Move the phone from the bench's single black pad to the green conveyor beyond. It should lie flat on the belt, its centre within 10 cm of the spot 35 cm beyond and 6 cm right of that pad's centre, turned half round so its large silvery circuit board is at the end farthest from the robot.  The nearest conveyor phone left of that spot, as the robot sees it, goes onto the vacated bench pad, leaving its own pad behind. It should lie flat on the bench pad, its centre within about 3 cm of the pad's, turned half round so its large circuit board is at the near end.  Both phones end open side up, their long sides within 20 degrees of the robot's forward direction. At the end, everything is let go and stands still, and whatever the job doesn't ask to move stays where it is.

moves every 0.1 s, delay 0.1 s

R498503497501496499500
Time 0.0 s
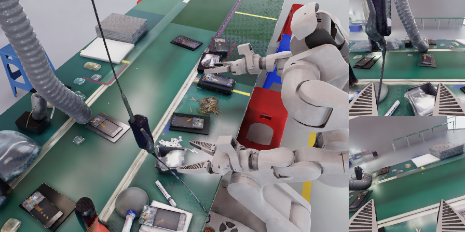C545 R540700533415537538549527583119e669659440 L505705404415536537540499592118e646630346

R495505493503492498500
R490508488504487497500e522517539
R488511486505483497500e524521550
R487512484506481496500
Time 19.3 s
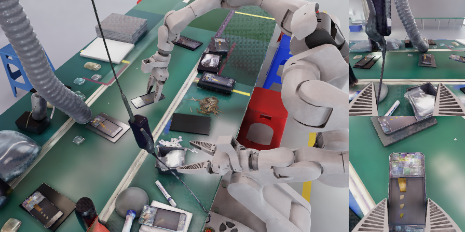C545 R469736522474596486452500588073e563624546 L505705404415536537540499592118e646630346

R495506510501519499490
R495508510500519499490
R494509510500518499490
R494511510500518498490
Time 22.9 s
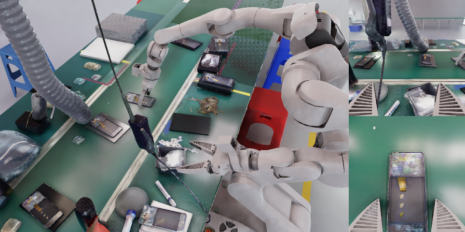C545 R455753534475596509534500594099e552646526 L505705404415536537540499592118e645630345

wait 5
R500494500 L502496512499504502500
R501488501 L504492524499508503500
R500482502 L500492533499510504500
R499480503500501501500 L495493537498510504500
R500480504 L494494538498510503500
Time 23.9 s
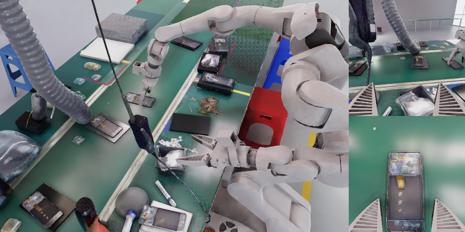C545 R457749534475596510534499594099e553644529 L505703414418534545549503587118e643634343

R502480507500501502500 L488498535498508502500
R503479509500501503500 L482502533497506502500
R505479511500501503500 L478502532497505502500
R502485507 L484499521498503501500
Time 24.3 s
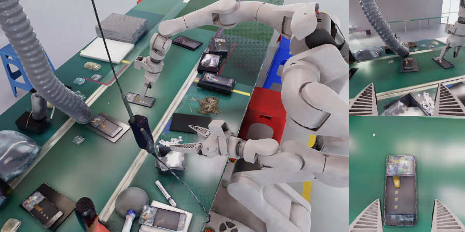C545 R459743537473596511534499594099e557641537 L500704427422535552558507581118e637648341

R503486508500501503500 L482502518498501501500
R506485510500501503500 L477508521497501500500
R508483515501501503500 L471510522496501500500
R504487510 L479504515497500500500
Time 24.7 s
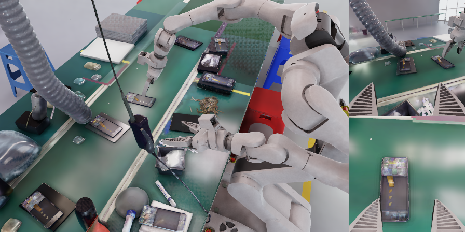C545 R461739540471595512535499594099e562638543 L494706435423536553559510580118e629663342

R504488510500501503500 L478505513497499500500
R507486513500501504500 L473510515496498499500
R509485518501501504500 L468512517495498499500
R504489514501501503500 L477505511497499500500
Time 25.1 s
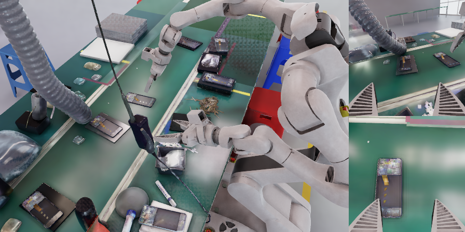C545 R465735545468594512535500594099e570636550 L484711442424541550559513580118e614680349

R504489513501501503500 L477505510497499500500
R507488515502501504500 L473511514495498498500
R509487519502501504500 L468511516495498497500
R505490513501501503500 L476504510497498499500
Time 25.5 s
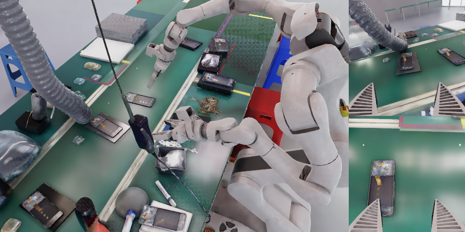C545 R469732550464592514536499593099e577635554 L475716447424546546558516580118e599691357

R505490513501501503500 L476504511497499498500
R507489515501501504500 L473511514495499496500
R509489518501501504500 L468510518495498496500
R506491512 L477504512497499498500e470507527
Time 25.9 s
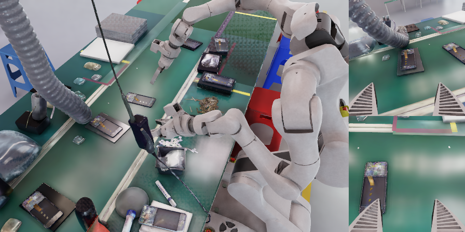C545 R473730556461591516537499593099e584634558 L465721453426553541557518580118e582698367

R506491512501501503500 L476503512498499497500
R507491515502501504500 L475510517497499494500
R510491518502501504500 L469509519496498493500
R506493512 L477502513498499496500
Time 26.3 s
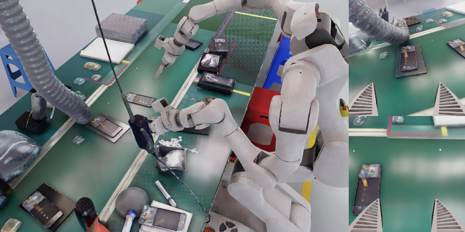C545 R476727561458589518538499592099e591634560 L455725457429560537557519580118e568700379

R507493512500500503500 L481503520500500494500
R509492515501500504500 L475509516497499492500
R512492519502501504500 L472509524498499490500
R507494512 L481503519500499493500
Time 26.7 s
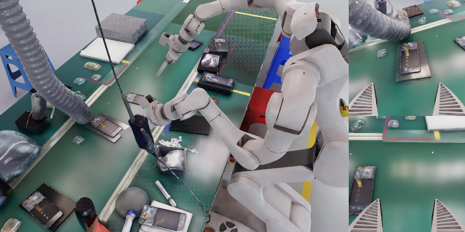C545 R480725566454587520538499592099e598633562 L445729463435568533558516580118e557697396

R507495511500501502500 L480501519501499493500
R508494513501501503500 L477507516500498490500
R509494514501501503500 L477503519500499491500
R508495511 L480500519500500493500
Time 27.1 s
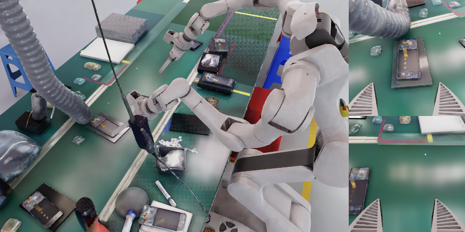C545 R483724571451585521539499592099e604633563 L437733469443576531558510581118e546691409

R504496507 L488498510500499496500
R503496506501500501500 L490498507501499497500
R503497505 L490502507501499495500
R504497505501500502500 L490501508501499495500
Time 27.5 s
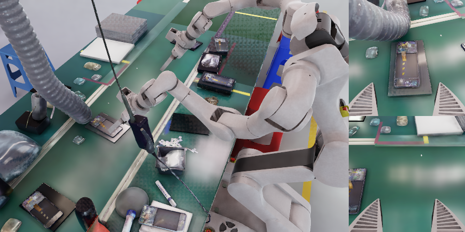C545 R485723574450584522540499592099e608633563 L432734472449580531557505582118e538685415

R503497505 L492499509501500497500
R503498504 L495499508501500497500
R502499503 L495500506
R502499502 L495499505501500498500
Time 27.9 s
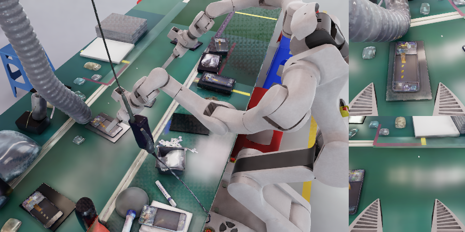C545 R487722576449583523540499592099e610633563 L429735474453582531557502582118e532680417

R502499503500500501500 L495500505501500498500
R502499503 L494499505501499498500
R502499502 L496499504
L498498504
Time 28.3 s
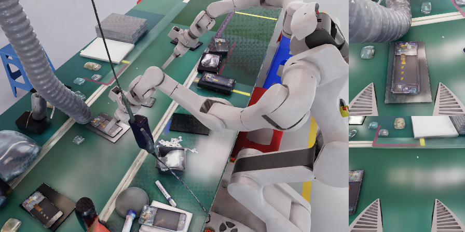C545 R487721577448582523540500592099e612633563 L427735475455584531556500583118e530678419

L499499502
L499499502
L499499502
hold
hold
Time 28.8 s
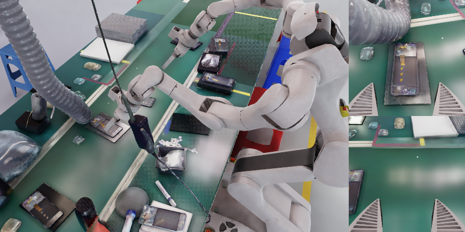C545 R488722577448582523540500592099e612633563 L427735476455584531556499583118e529676419

hold
L493508504498501496493
L487516507496501494493
L483514509496501495486
L484513511496501495488
L486515510497501496495
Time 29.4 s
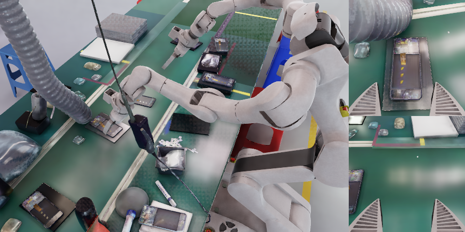C545 R488722577448582523540500592099e612633563 L423744477462589527556499583102e521667421

L487514511498502497500
L490511505
L491502502
L495503500
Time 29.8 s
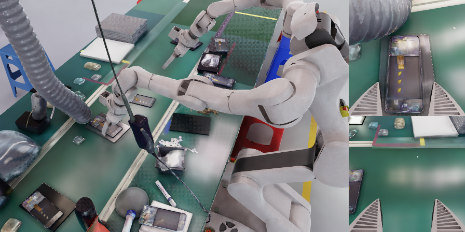C545 R488722577448582523540500592099e612633563 L419750481467591525557498582099e511655420

L498503499
L498501499499500500493
L499501499499500500493e495496496
L498498499500500501486
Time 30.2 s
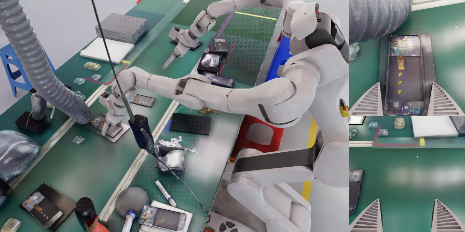C545 R488722577448582523540500592099e612633563 L419751481467591525557498582094e509653419

L499500496500500500486
L503505496499500499486e499500498
L502503496499500499486
L500499499500500500486
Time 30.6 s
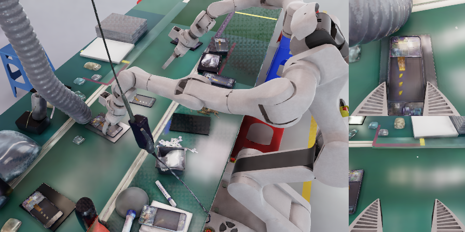C545 R488722577448582523540500592099e612633563 L418751481466591525557499582073e509653419

L500499500500500500486
L501502499500500500493
L501502499500500500493
L503496498500501500493
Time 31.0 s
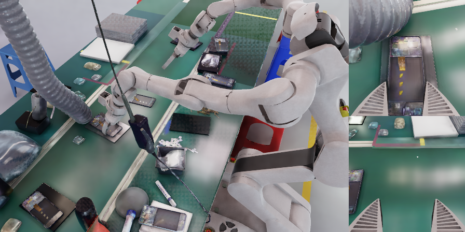C545 R488722577448582523540500592099e612633563 L418751481466591525557499582072e509654419

L505490497500503500490
L510484492499509500490e507518493
L516481488499515500490e504522482
L509493485500508499490
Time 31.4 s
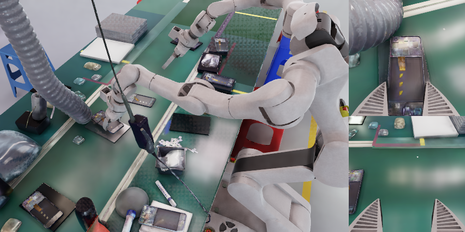C545 R488722577448582523540500592099e612633563 L421744481469590529567499574072e511658418

L502504487
L500502496
hold
hold
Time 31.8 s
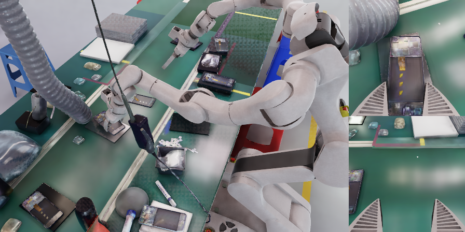C545 R488722577448582523540500592099e612633563 L423743478471591530569498572072e511661415

hold
L503494506500504500490
L507489513499509500490
L510484518499514499490
L512482521500517499490
L512483519500518500490
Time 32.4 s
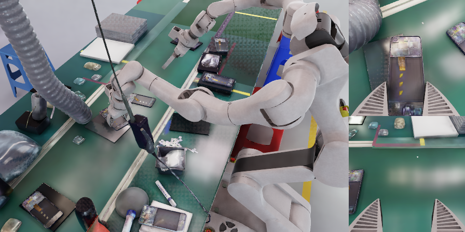C545 R488722577448582523540500592099e612633563 L428740484478592534579497561072e510658415

L513486517500519500490
L514489515500519500490
L514490513500519500490
L515493512500519499490
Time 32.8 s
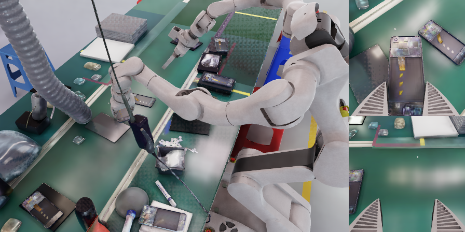C545 R488722577448582523540500592099e612633563 L435735492489592538593496537072e507653414

L516494512500520499490e488480495
L517495511500520500490
L511496504499518500490
L511496504499518500490
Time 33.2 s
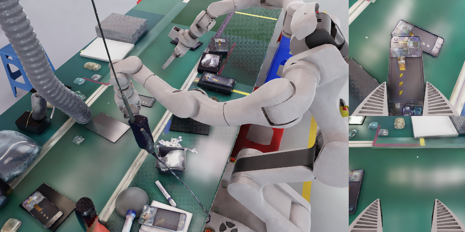C545 R488722577448582523540500592099e612633563 L443735497501592539599494513072e504648412

L514495507500519500490
L514496506501519501490
L514496506501519501490
L515496505501519500490e500475513
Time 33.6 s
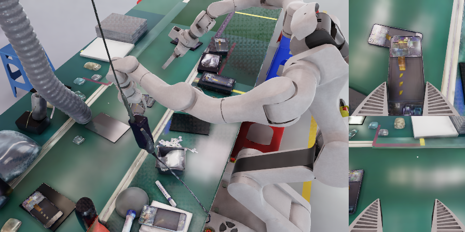C545 R488722577448582523540500592099e612633563 L451736500513592536598493482072e501638414

L516495506501519501490
L516494506501520502490
L518495505502520501490e505482516
L517493505503519502490
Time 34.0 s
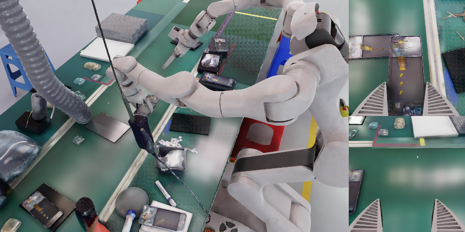C545 R488722577448582523540500592099e612633563 L460737501522592531589493456072e502631419

L518493505503519502490
L520496502504519502490e497496496
L519494502505519502490
L520494499505519502490
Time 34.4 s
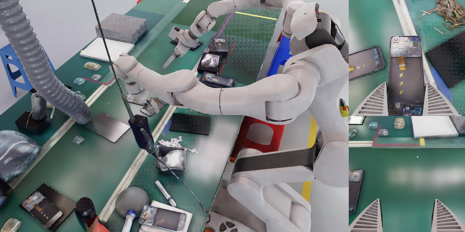C545 R488722577448582523540500592099e612633563 L469736502528592528574497433072e502629420

L523497498505519501490
L524499495504520501490
L525502494503520501490
L526499496503520501490
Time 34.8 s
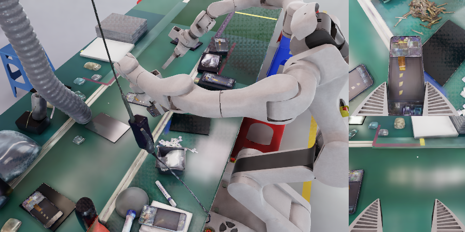C545 R488722577448582523540500592099e612633563 L478736501534591524553503416072e500629416

L525498497502520501490
L525499497501520501490
L524497499501519502490
L525498499500519502490
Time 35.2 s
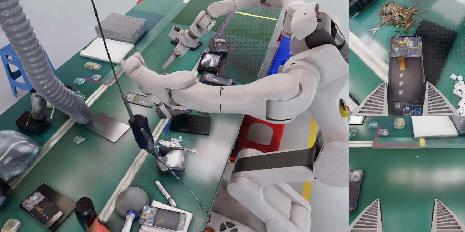C545 R488722577448582523540500592099e612633563 L489737498538591515528504404072e502627421

L527501497499520502490
L526501498499520503490
L526502498499520503490
L525508496499519504490
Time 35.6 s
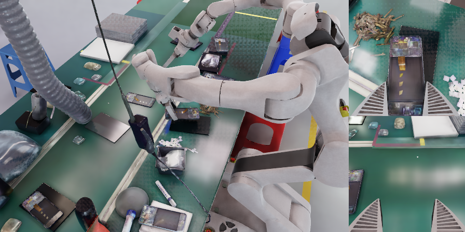C545 R488722577448582523540500592099e612633563 L499739496537593503501502400072e506626427

L522510496499517504490
L517508498499512502490e512496516
L509510500500507501490e514499518
L503507505501504501490
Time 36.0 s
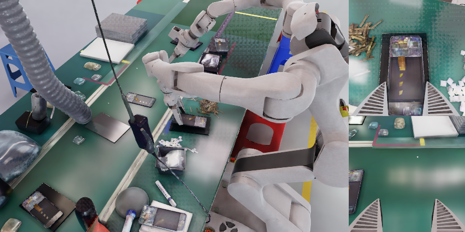C545 R488722577448582523540500592099e612633563 L507744493533594493482499402072e509625432

L503507504501503500490
L505509502
L504509500
L503507499500502500490
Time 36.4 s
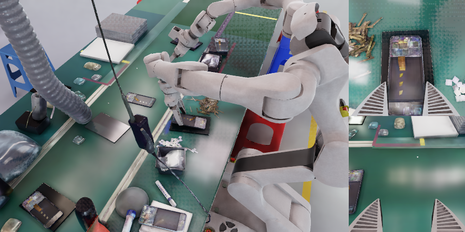C545 R488722577448582523540500592099e612633563 L508747495532594493479500402072e513627436

L502506499e509504509
L502507499e510504509
L501503502500502501490
L502503502
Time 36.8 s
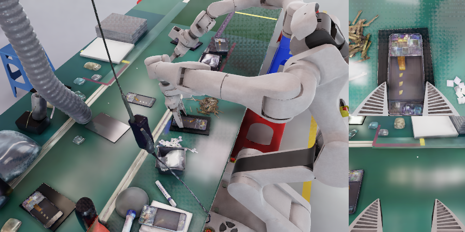C545 R488722577448582523540500592099e612633563 L508750494531595492477499403072e516629438

L503502500
L502501499
hold
hold
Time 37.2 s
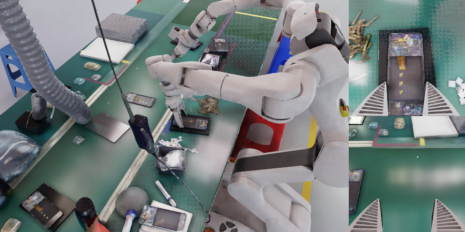C545 R488722577448582523540500592099e612633563 L509751494531595492477499403072e516630439

hold
L500500500500501500528
L500500500500501500528
L501501500500501500518
